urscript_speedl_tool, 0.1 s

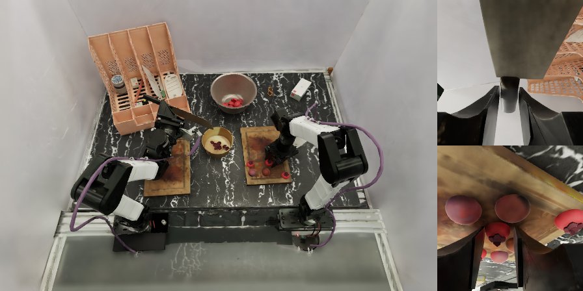R 214 938 443, 0 100 -3, 53 -3 -85, 36. L -206 743 575, 13 -4 99, -31 95 8, 22. Camera 971, -1 88 48, 100 1 0

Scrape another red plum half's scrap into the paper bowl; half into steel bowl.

speedl(in_tool([-0.001, 0.005, -0.001, 0.00, 0.00, 0.00]), a=5) # right
rq_move(169) # right
speedl(in_tool([0.000, 0.000, 0.000, 0.00, 0.00, 0.00]), a=5) # left
rq_move(255) # left
